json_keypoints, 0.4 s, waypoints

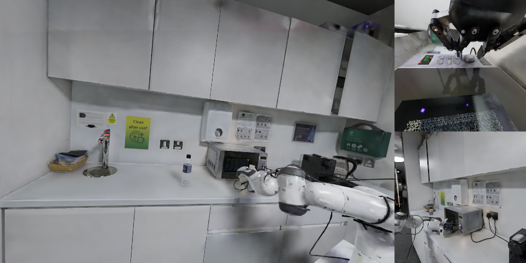R 692 -184 87, 58 -80 -13, -4 12 -99, 49. Camera -122 973 498, 86 -50 -10, -49 -86 12
{"arm": {"points": [621.8, -88.0, 101.9, 693.1, -188.7, 121.1, 690.1, -180.2, 52.6]}}

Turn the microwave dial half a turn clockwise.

{"arm": {"points": [621.5, -87.9, 101.0, 691.3, -186.3, 98.6, 690.1, -183.4, 73.8]}}
